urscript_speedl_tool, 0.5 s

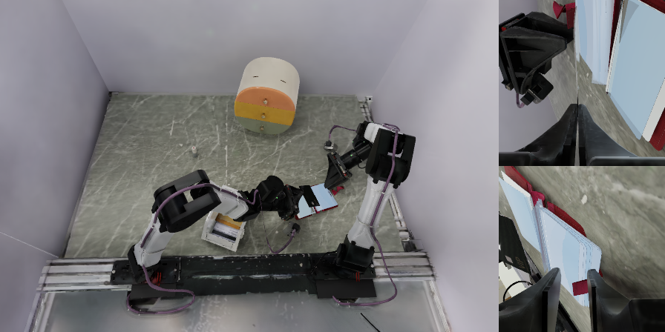R 326 913 475, -74 62 -28, 58 79 21, 24. L 215 879 419, 90 41 18, -39 91 -14, 0. Camera 938, 4 86 51, 100 -4 0

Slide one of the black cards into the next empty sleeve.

speedl(in_tool([0.000, 0.000, 0.000, 0.00, 0.00, 0.00]), a=5) # right
rq_move(188) # right
speedl(in_tool([0.000, 0.000, 0.002, 0.00, 0.00, 0.00]), a=5) # left
rq_move(255) # left
